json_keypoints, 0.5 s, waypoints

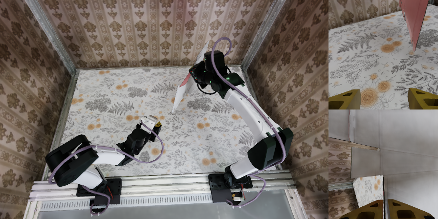R 425 -138 311, 75 31 -58, -36 -54 -76, 1. L 276 45 125, 84 -47 -26, -50 -87 -4, 38. Camera -146 25 935, 52 -3 -86, -5 -100 1
{"right": {"points": [335.2, -175.8, 380.3, 429.3, -132.4, 319.0, 421.6, -144.0, 302.7]}, "left": {"points": [174.6, 102.0, 156.5, 261.0, 20.0, 124.3, 290.1, 70.3, 126.6]}}

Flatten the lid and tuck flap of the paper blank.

{"right": {"points": [335.2, -175.9, 380.3, 429.0, -132.8, 318.3, 421.9, -143.6, 303.2]}, "left": {"points": [156.7, 43.7, 157.4, 241.4, -42.4, 137.9, 268.1, -3.2, 138.7]}}
